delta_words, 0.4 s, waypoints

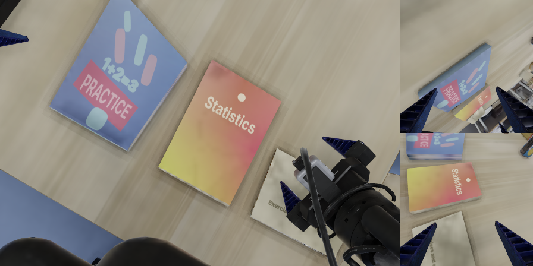R 174 1028 136, -41 70 59, 68 -20 71, 99. L -276 1026 389, 52 84 15, 65 -50 57, 100. Camera 1161, 0 98 18, 100 0 0

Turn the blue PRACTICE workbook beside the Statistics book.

R right 2 up 1 tipaway 0 open 1 L right 0 tipaway 0 close 1
